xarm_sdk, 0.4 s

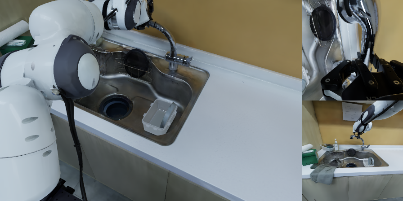R 856 187 523, 65 3 -76, 76 -14 64, 29. Camera 4 -240 1051, 60 29 -74, 44 -90 0
arm.set_servo_cartesian([856.2, 186.8, 522.9, 140.0, -6.4, 84.9])
arm.set_gripper_position(282)

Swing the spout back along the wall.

arm.set_servo_cartesian([879.9, 191.3, 526.1, 138.5, -7.6, 78.7])
arm.set_gripper_position(2)
